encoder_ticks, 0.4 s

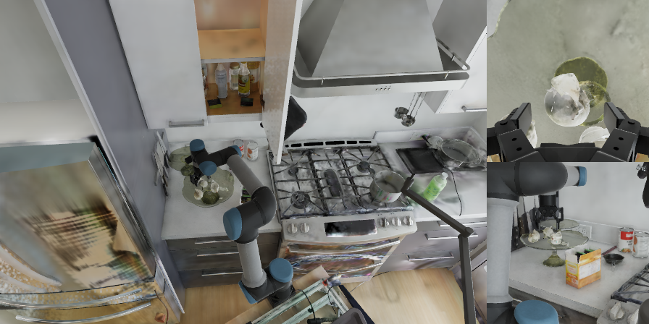R joints -181 -72 78 -97 -90 -12, 627 128 165, 0 0 -100, 21 -98 0, 72. Camera -434 442 1503, 59 -32 -74, -48 -88 0
-6,1233,2936,947,1023,1907,72

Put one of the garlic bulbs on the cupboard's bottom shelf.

-5,1241,2965,915,1022,1900,32
